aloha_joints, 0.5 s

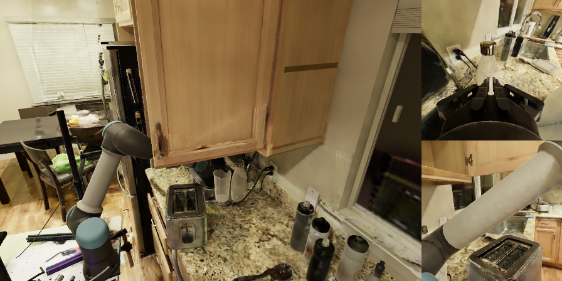R joints -162 -57 90 -149 -149 57, 696 151 209, 49 -74 -47, -82 -57 5, 8. Camera 127 -846 919, 39 82 -42, 90 -43 0
[-2.821, -0.990, 1.566, -2.602, -2.594, 0.993, 0.10]

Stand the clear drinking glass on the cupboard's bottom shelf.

[-2.823, -1.265, 1.595, -2.524, -2.500, 0.809, 0.00]
